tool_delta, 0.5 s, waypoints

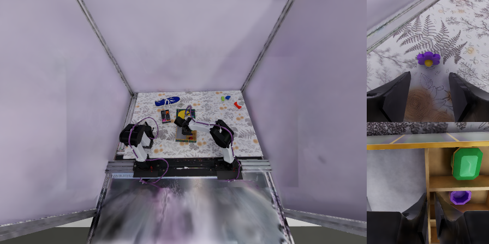R 11 935 430, 4 93 38, 100 -1 -8, 10. L -383 922 485, -66 21 73, 74 0 67, 49. Camera 958, -2 86 50, 100 2 0

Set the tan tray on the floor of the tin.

R512502491501503501499 L500500500500500500501
